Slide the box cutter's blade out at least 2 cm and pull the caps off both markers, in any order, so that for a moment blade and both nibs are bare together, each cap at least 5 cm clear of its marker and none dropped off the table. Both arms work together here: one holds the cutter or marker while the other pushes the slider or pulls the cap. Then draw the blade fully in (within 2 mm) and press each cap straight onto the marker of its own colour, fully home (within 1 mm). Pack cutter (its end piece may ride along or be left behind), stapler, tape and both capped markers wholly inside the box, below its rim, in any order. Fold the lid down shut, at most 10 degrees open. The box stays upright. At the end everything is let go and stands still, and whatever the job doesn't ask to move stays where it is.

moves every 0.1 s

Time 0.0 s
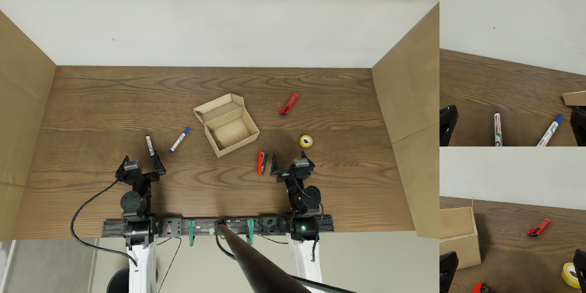C571 R568680308492511599599491509097 L438679305486508599598489515097

R503504510498503500460 L502504503497503500460
R507509520496505501460 L505509505494506501460
R511521530491509501473 L509513509491510501469
R514529533488511502492 L512512510491512503488
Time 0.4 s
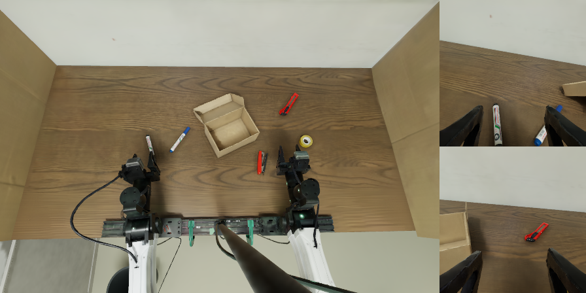C571 R569681315496512599599491505052 L439685306490517598599490512049

R516530534487513503500 L514511511491514503494
R517523535489514504500 L514508511491515504500
R517511539493514504500 L514505511492516505500
R517506540495514504500 L515499513494516505500
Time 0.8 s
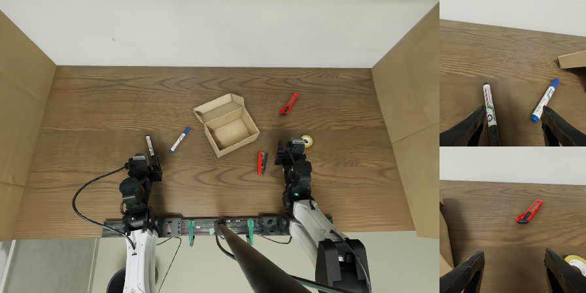C571 R573693327507529595600492495050 L442695309502534594600492501046

R516506540496514505500 L515493515496516506500
R517506541497514505500 L514493516496516506500
R517506541497514505500 L512494516496515507500
R517507541496515505500 L511494518496515507500
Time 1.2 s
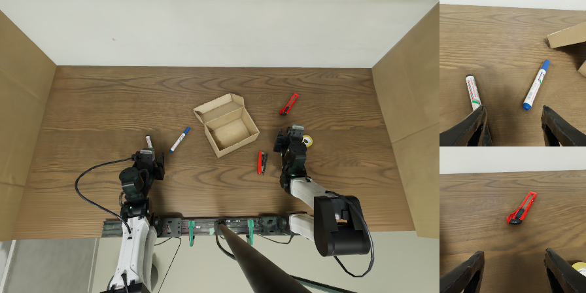C571 R577698339517538591599494484050 L446700311514546588599494488046

R517507542496515505500 L511494519497515508500
R518509540496515505500 L511494520497515508500
R518511540497515506500 L512495520497515508500
R518511540497515506500 L512495521497516508500
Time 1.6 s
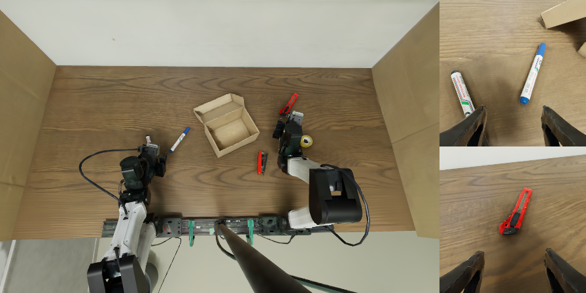C571 R580703352525546585596496474050 L448706314521558579597497477046

R519512540496515506500 L513498520497516508500
R521511540497515506500 L513499521497516509500
R521510540497515506500 L514500521497516509500
R520511537498515506500 L512500521497515509500
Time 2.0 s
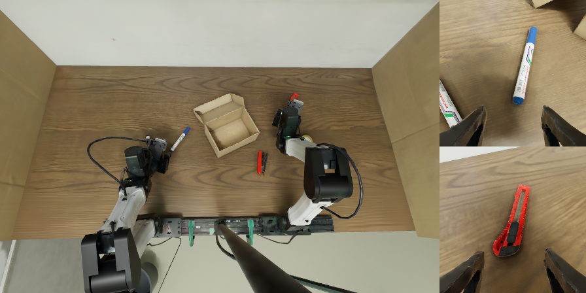C571 R583708364531553579593498464050 L451710317526567570594499465046

R516506527500512505500 L509496518500511507500
R515505522500511504500 L507494518502510506500
R515505520499510504500 L506495517501508506500
R515505520500510503500 L505495517501508506500
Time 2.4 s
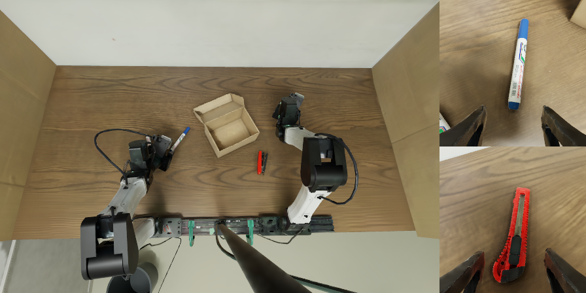C571 R586712372536558573590500456050 L454713319529573562589502455046

R514505517500509503500 L504494516502507505500
R512504514500508502500 L503493516502506505500
R511503513501507502500 L503493515502505504500
R511503512501507501500 L503492515502504504500
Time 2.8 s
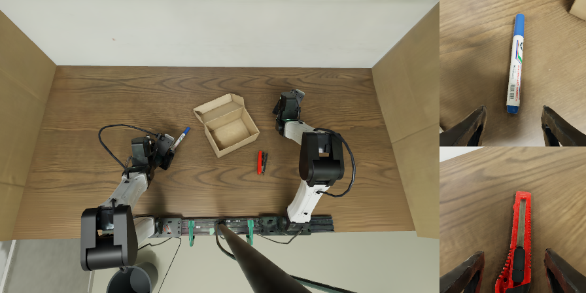C571 R587713376537560571588502452050 L455715320530575558587504451046

R511504510500507501500 L503492515503504503500
R512504510500506501500 L503492515503504503500
R512503510500506501500 L503493515502504503500
R511502508501506501500 L502491515503504502500
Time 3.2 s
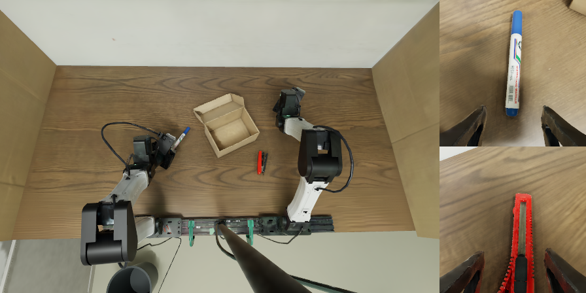C571 R588714379538561569587502450050 L455716320530577557586504449046

R509501505501505500500 L501490514504503502500
R508501503501504500500 L501489513504502501500
R508501503501504500500 L501489512504502501500
R508501503501504500500 L501489512504502501500
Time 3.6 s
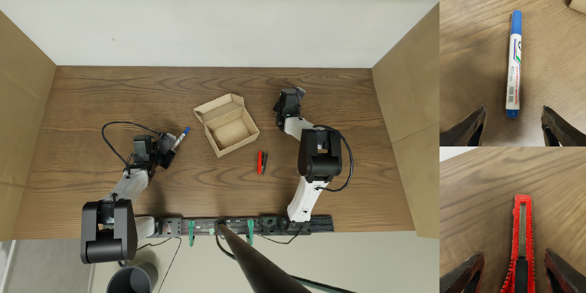C571 R588714379539561569586503449050 L455716321530577556585505448046

R508501503501504500500 L501489512504502501500
R507501501500503500500 L501491510503501501500
R504500501 L502496506
R502499501 L501499502
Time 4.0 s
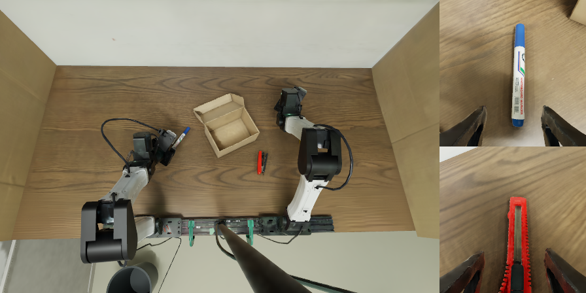C571 R590714380540561568585503447050 L456714324530576558585507447046

hold
hold
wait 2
R502504502499501500500 L501503503498500499500
R505506504498503500500 L503507504496499499500
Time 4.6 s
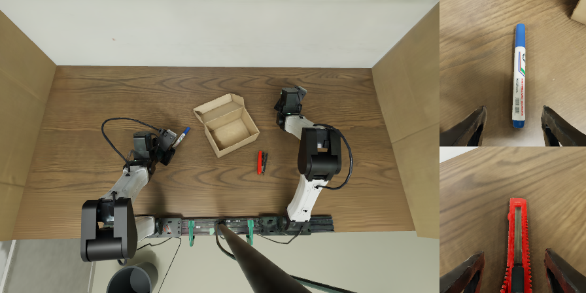C571 R590715380541561568585503447050 L456714324529576558585507447046

R507513505497504500500 L504514504493499499500
R508515505496504500500 L504518502491499499500
R506512503497503500500 L502515501493498499500
R503511501 L501513500494498499500
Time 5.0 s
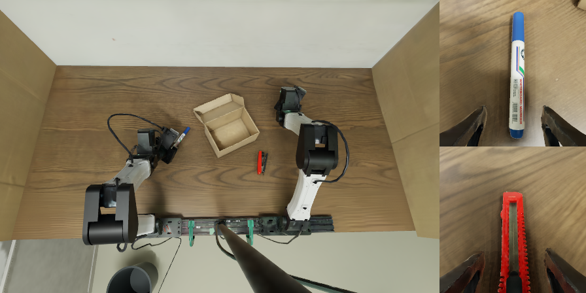C571 R592720382543565563583500444050 L457719325530581551584503446046

R501509500499501500500 L500512499495498499500
R500509500 L500512499495498498500
R500508501499500500500 L500511498495498498500
R500507501 L500509498496498499500
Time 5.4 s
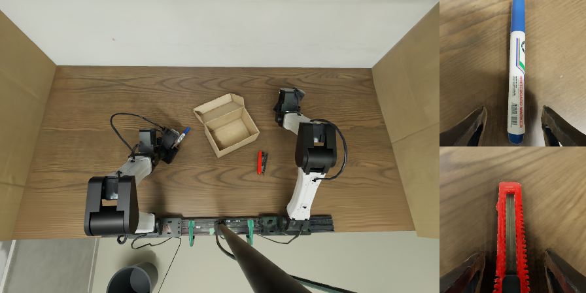C571 R593723381544566561582498443050 L457723325530583547584501446046

R499506500499500500500 L499508497497498499500
R499509498 L499509495497498499500
R498510498498499501500 L499508495497498499500
R498510497 L499506496497498499500
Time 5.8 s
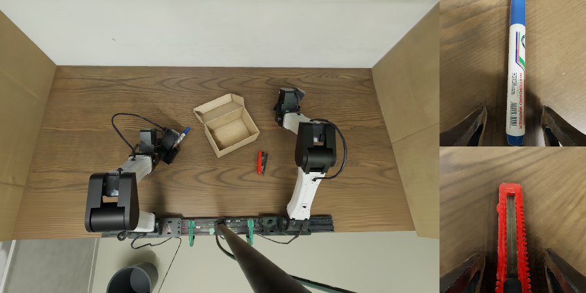C571 R593723382544566561582499443050 L457724325530584546584500446046

R498510497 L499504496
R498510497 L499504497
R498510497 L499504497
R498510497 L499504497
R498510496 L499504497
R498509496 L500504497
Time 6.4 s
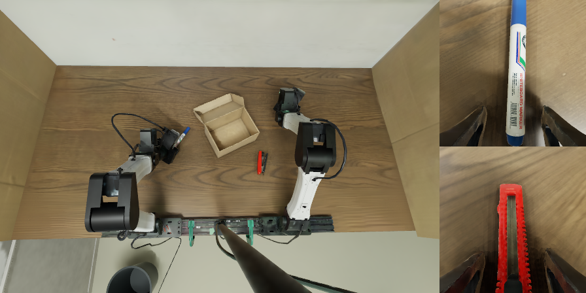C571 R593723382544566561582499443050 L457724325530584546585499447046

R498509496 L500504497
R498509496 L500504497
R498509496 L500504497
R499508496 L500504497
